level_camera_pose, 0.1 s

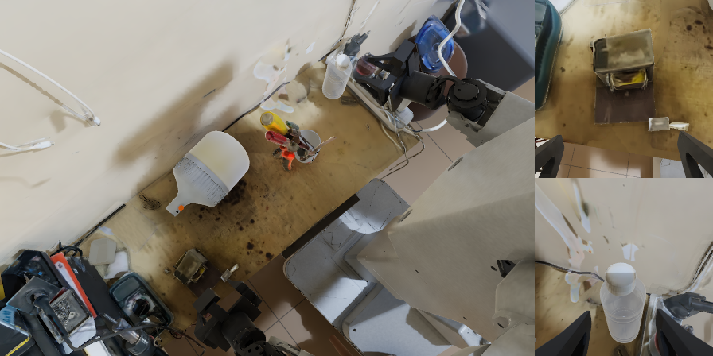R 210 799 390, -76 41 51, 56 0 83, 50. L -108 895 -83, -50 74 44, 69 3 73, 88. Camera 970, 0 98 20, 100 0 0
R552700347424541551556500583050 L473724229450574544569503573088

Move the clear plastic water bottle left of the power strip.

R550700349425542551556501583050 L473724229450574544569503573090
